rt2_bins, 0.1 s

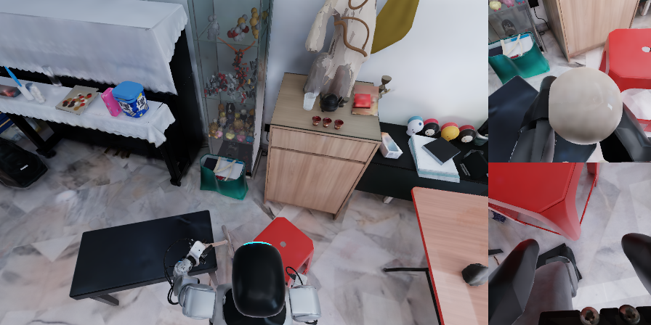R 143 -209 542, 44 -15 -88, -40 -91 -5, 69. L 297 192 699, 76 -48 -44, -58 -81 -12, 21. Camera -123 20 1797, 64 0 -77, 0 -100 0

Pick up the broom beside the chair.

0 128 128 128 128 128 128 0 142 123 134 126 127 130 254
